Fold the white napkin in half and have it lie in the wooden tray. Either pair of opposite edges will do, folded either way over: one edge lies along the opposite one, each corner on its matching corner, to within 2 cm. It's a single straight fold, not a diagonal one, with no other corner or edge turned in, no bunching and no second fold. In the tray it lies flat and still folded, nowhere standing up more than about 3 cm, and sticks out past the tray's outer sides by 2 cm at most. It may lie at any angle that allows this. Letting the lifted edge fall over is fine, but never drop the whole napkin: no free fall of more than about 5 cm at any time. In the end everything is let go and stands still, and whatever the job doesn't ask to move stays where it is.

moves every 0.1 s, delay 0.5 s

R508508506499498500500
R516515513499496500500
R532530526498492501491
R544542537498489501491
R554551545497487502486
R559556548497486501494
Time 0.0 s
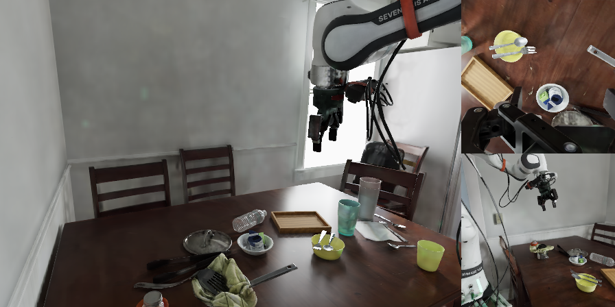C512 R565535434511597520434522428089e631464325

R559557549497485501488
R557557549497484502493
R554557550497484502488
R553557551497485503493
R554557552497485502488
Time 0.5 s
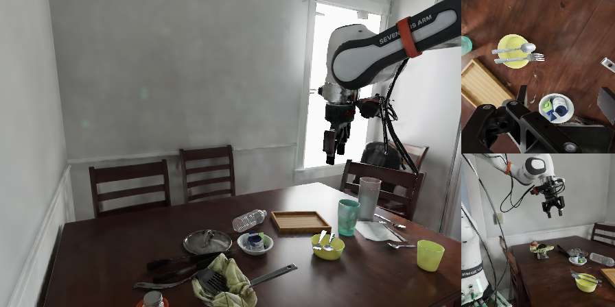C512 R579547443508598517440518422076e630464328

R555556555497485502494
R556555558498485500491
R557555561498484499500
R558556563498484498492
R559558564498484498500
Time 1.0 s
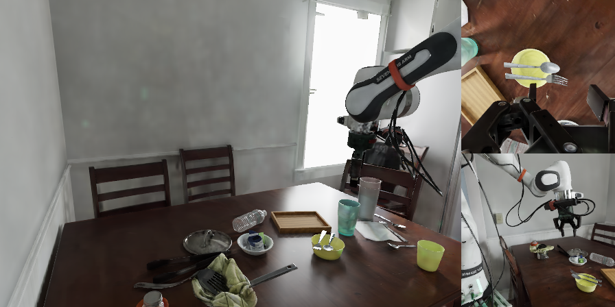C512 R604571460503599512456512411059e624465344

R559559565498484498493
R559560565497484499500
R557560564497484499492
R556560563496484500500
R554559561496485501493
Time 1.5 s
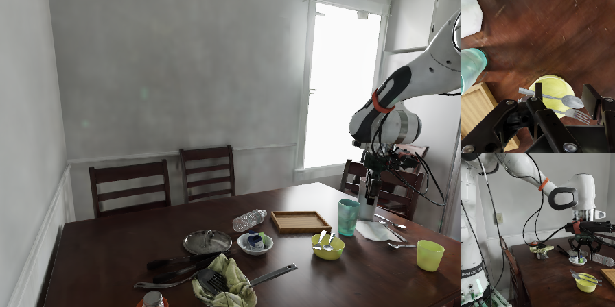C512 R623589475500600508471507405048e615471364

R552557560496485502500
R543548553497487503495
R534540547497489503500
R518525535498492503500
R506512526500495503500
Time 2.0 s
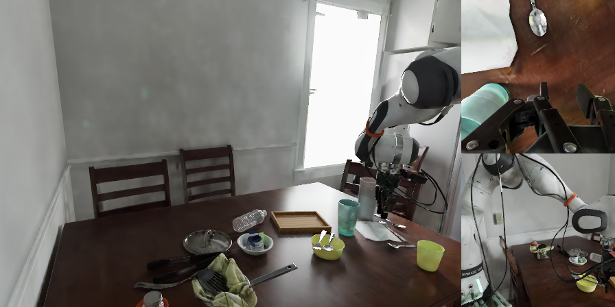C512 R649613494503600503490503401038e615491391

R498502518500497503500
R494497512501497503500
R494496509500498503500
R496497506500498503500
R498498505500499503500
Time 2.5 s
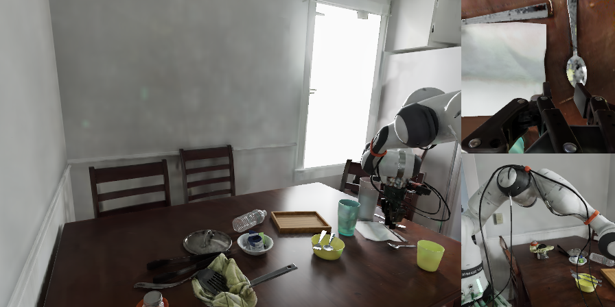C512 R663628506503600499501499400033e623509405

R500500503
R501502501
hold
hold
hold
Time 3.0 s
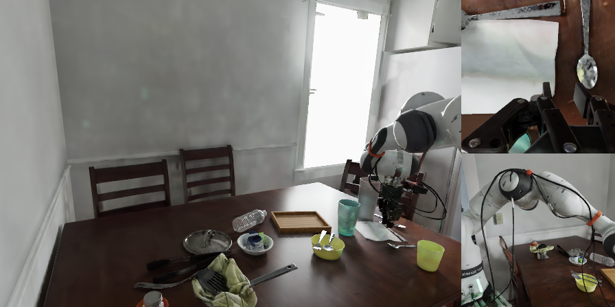C512 R662627509501600499503499400033e624512407

hold
hold
hold
hold
R499507499
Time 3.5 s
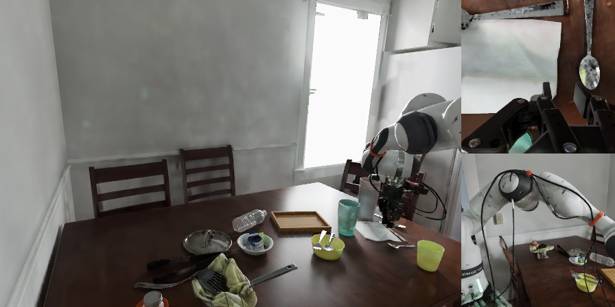C512 R662628510500600499503499400033e625513407

R499515499
R499529499
R499540499
R500541502
R502538505
R503528507503501499500
R504519508503501499500
R504513508503501499500
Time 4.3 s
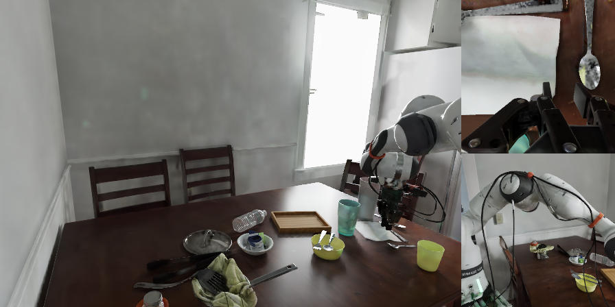C512 R661633508499600497503497400033e625515408

R504510508503501499500
R503508508503501499500
R503506508503501499500
R503504507503501499468
R503504507503501499468
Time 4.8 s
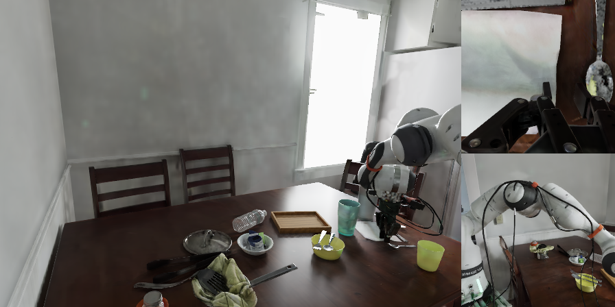C512 R661643507499600496503496400033e626521410

R503504506503501499470
R503505505503501499480
R502504504502501499489
R502504502502501499492
R501504501501500499492
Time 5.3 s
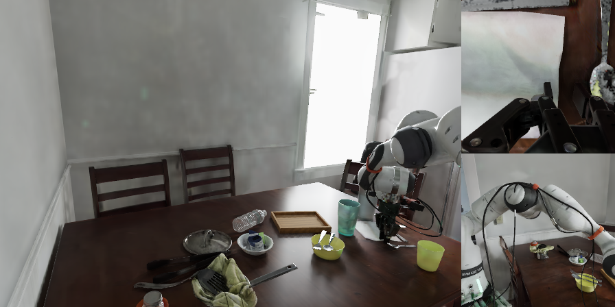C512 R661644508500600497503497400026e626522410

R501504499500500500492
R500504498
R500504498
R500504498
R500504498
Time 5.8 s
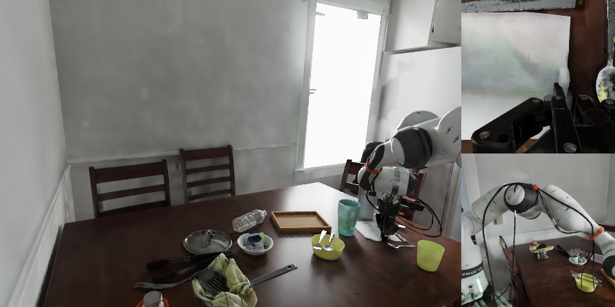C512 R661644510500600500503500400009e626522410

R500504498
R500504498
R500504498
R500504498
R500504498
R500504498
R500503498
R500504498
R500504498
R500503498
R500503498
R500504498
R500504498
R500492496
R500481493
R500467488501500500492
R500454482503500500492
R499438477507500500492
R497429473510499500492
R493427480513498501492
R489430487515498502492
R487439499516498502492
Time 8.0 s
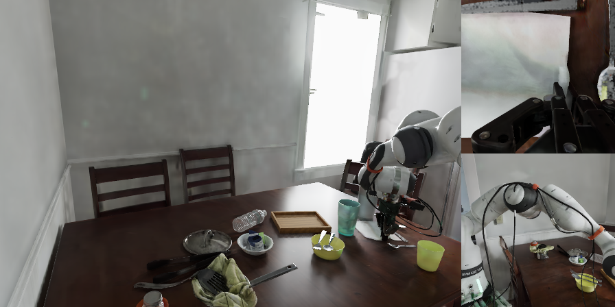C512 R662643510500600501502501400009e626520410

R488447508515498502492
R489455516514497502492
R491460521513497501492
R494462525512497501492
R495462528512497501492
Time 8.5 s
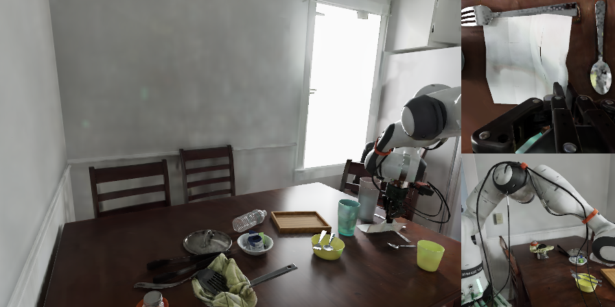C512 R664620513502598521500521402009e626504402

R499454527509497501492
R502446524507497501492
R508430518504496501492
R511417512501496501492
R508407505498495501492
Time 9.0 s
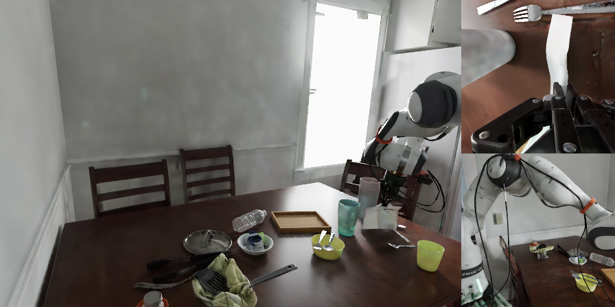C512 R662607523501593538500538407009e626498399

R506401501497495501492
R482408497496496501492
R460418494496497500492
R435439490495498500492
R419455487495498499492
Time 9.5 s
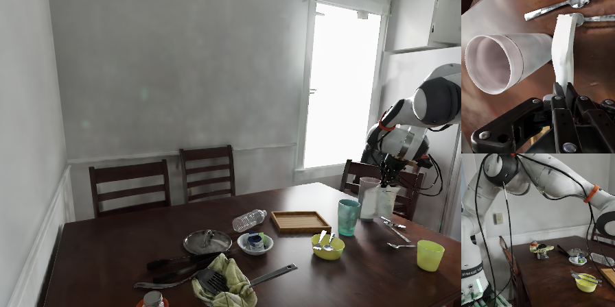C512 R665589533501589546501546411009e628496397

R411471483495498499492
R410480479495499499492
R413490475494499499492
R416494473495500499492
R419504473495500498492
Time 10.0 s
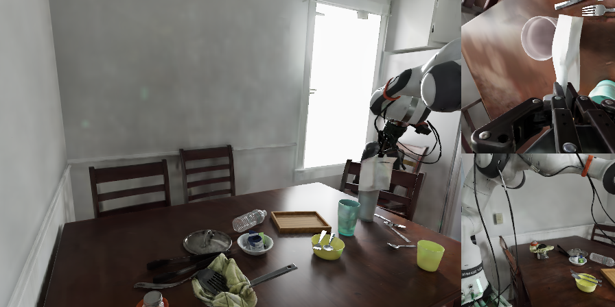C512 R656558537497588547505548412009e626489391

R421512474496500498492
R428528477497500498492
R435541479
R450558483
R461571487499500497492
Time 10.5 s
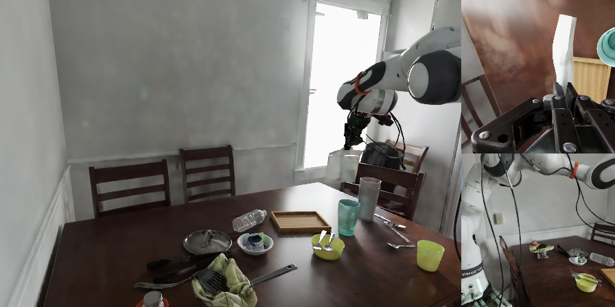C512 R616554536495589545508546411009e615486388

R473573491
R479569493
R485552494
R488537495500500498492
R494517495
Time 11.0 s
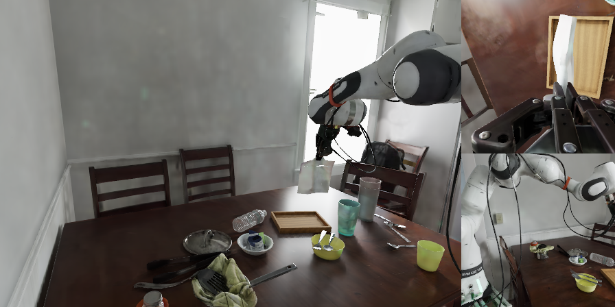C512 R591567531494590544509544411009e606487387

R498503495
R500495495
R501492495
R501492494
R501492494
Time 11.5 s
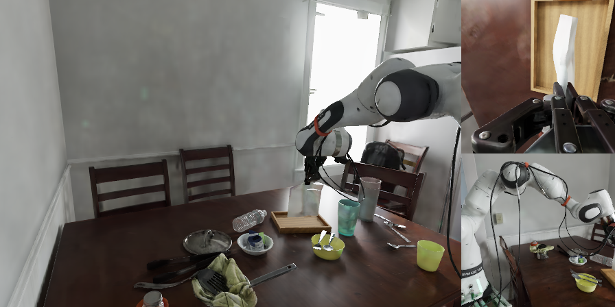C512 R582592531494590543510544410009e602495393

R501493494
R501496493
R502499493
R502502494
R502502495
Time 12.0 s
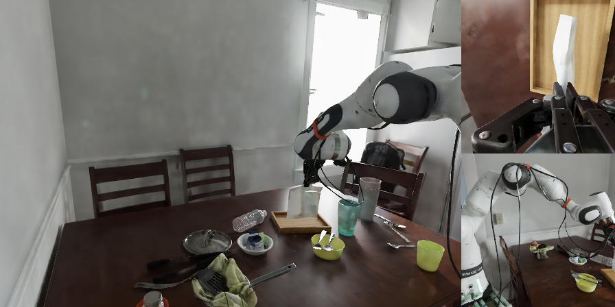C512 R582593531495590544510544411009e601496394

R502502497
hold
hold
hold
hold
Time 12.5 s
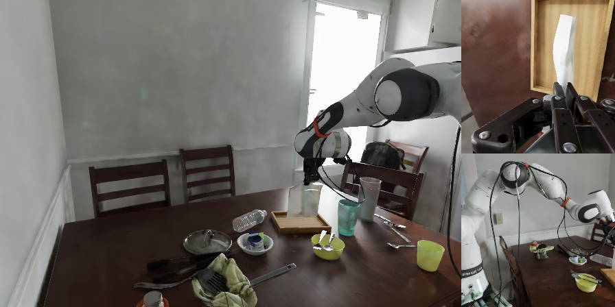C512 R582592530495590544510544411009e601495393

hold
hold
hold
hold
hold
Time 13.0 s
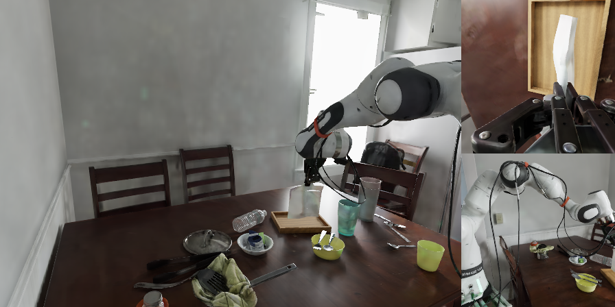C512 R582592529496590543510543410009e601494392

hold
R498508504
R497517506
R496527512
R495537518
R494538530
R493537540
R493535545503500501492
R494536547
R494537545
R494538544
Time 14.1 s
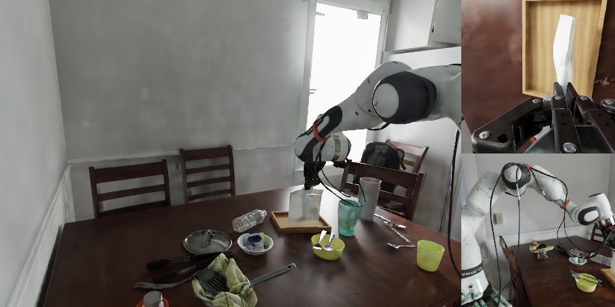C512 R582597529497591541511541410009e601497394

R494540542
R495541540
R497543524498500502492
R499543510496500502492
R501540496494501502492
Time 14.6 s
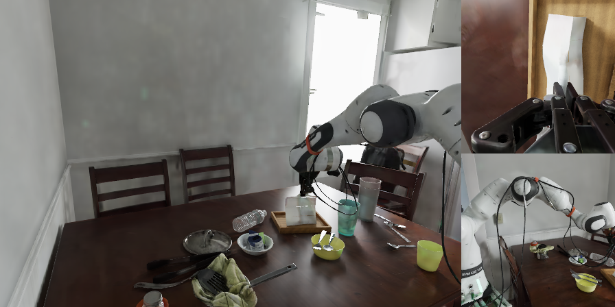C512 R580609540498591542512542410009e599513403

R501535487494501502492
R502534482493501502492
R502534479493500501492
R502533480492500501492
R502532483493500501492
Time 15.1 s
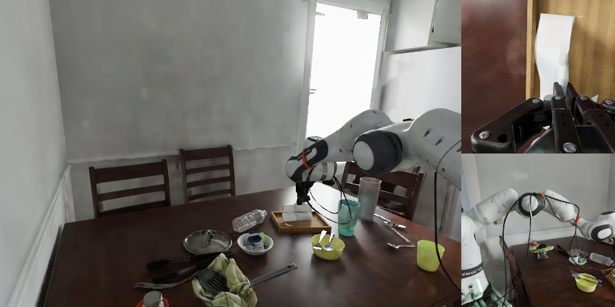C512 R580622544498592539512538408009e600527408

R502529488493500501492
R502527492494501501492
R501520497496501502492
R500514503
R500509506
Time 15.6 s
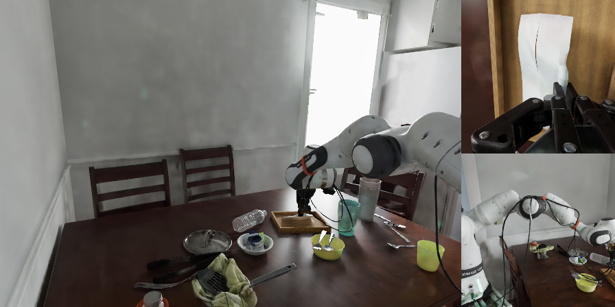C512 R580633537499596529512529405009e600529409

R500507506
R499507506
R499508506
R500507505
R500506504
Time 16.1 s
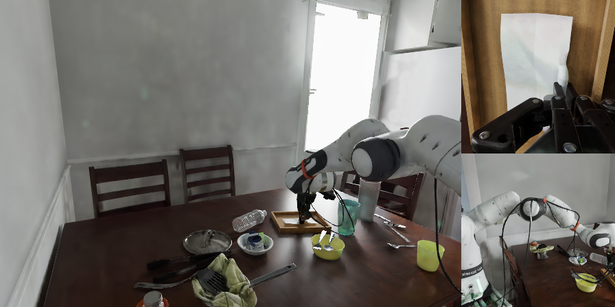C512 R581638533500597523512523403009e600531409

R500503503
R499501502
R498499500
R499498499
R499499499
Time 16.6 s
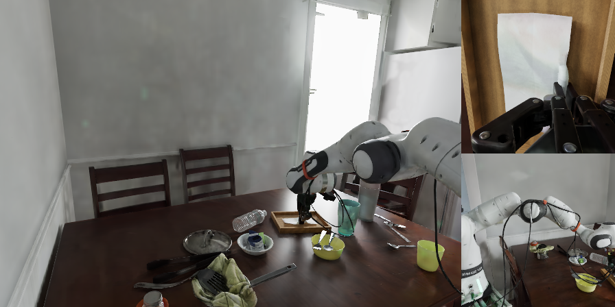C512 R581640534498597523511523403009e601533410

R500499498
hold
hold
R500499498
hold
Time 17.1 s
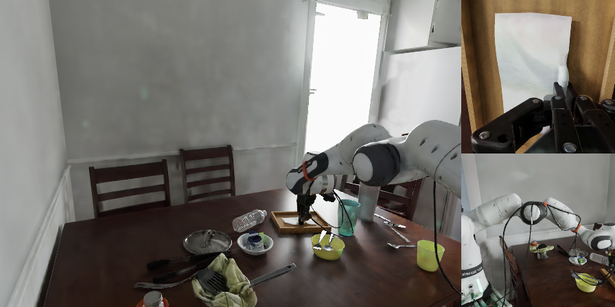C512 R581640535497597524511524404009e602535410

hold
R500499498500500499518
R500499498500500499518
R501499498500500500518
R502499498500500500510
R502499499
R502499499
R502499499
R502499499
hold
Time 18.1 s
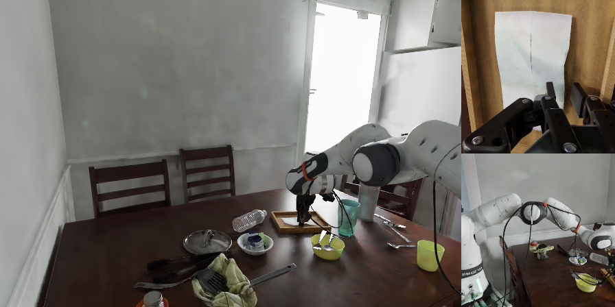C512 R580640535498597524511524404027e601535410

hold
hold
R499491501500500500505
R499482502500500500505
R499468500500500500515
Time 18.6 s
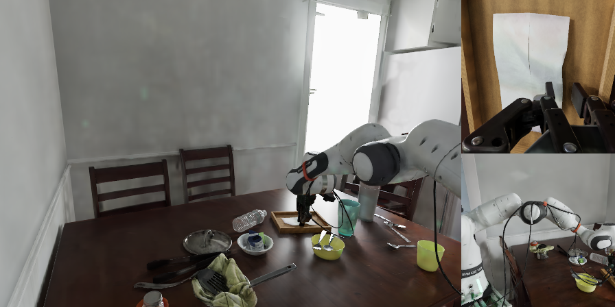C512 R581640534498597523511523403027e601534410

R500457497500500500512
R501451492499500500529
R501448487498499499520
R502449484497499499536
R502451483497499498529
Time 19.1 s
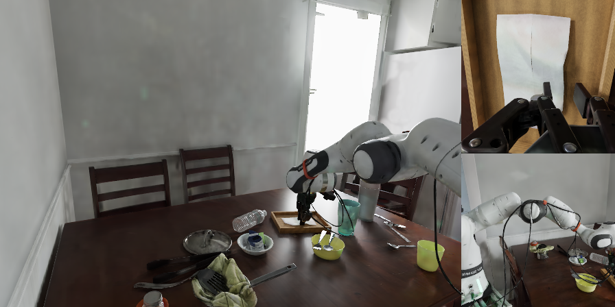C512 R581636535498597525511525404033e602531409

R502460484497499498529
R502468485497499498521
R501482488498499499512
R501493491
R501500494
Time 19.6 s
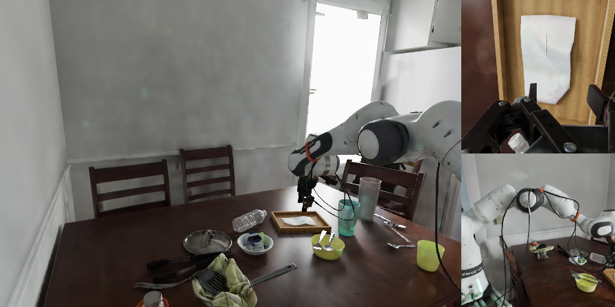C512 R581619535497597526510526404064e602520407

R501502496
R500502498
hold
hold
hold
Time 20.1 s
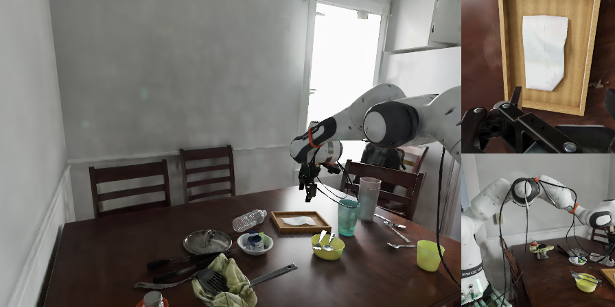C512 R581609532497597525510525404089e602511403

hold
hold
hold
hold
hold
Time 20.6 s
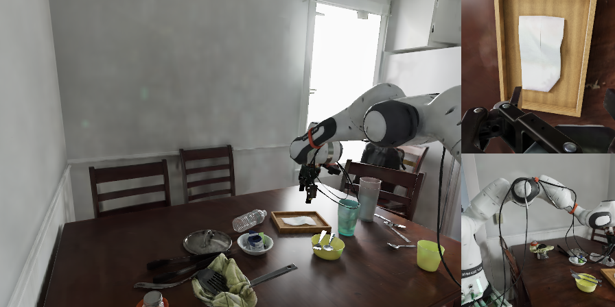C512 R581609531497597524511524404089e602510403

hold
hold
hold
hold
hold
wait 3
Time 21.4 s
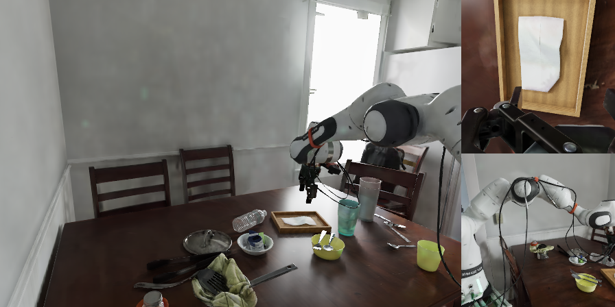C512 R581609531498597524511524404089e602510403

hold
hold
hold
hold
hold
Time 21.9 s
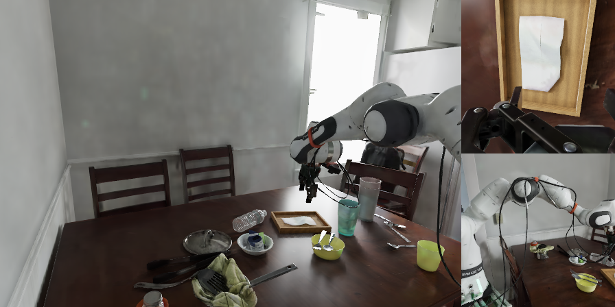C512 R581609531498597524511524404089e602510403

done
